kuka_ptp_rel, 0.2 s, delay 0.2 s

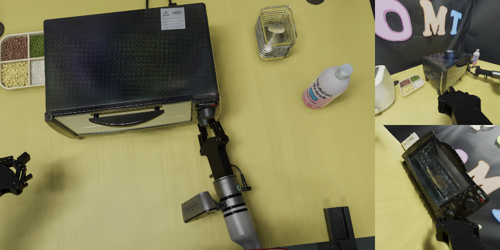R joints -2 129 -162 -57 -103 60 72, 358 -36 70, 97 21 -14, 23 -50 83, 35. L joints 26 -89 68 90 67 73 -98, 286 340 190, 70 -53 -47, -61 -80 0, 0. Camera 166 24 869, 24 -2 -97, -7 -100 0

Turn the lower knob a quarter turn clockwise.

R: PTP_REL {A1 0.24, A2 -0.09, A3 -0.58, A4 -0.85, A5 1.76, A6 0.24, A7 22.44}
R: GRIP(29.0)
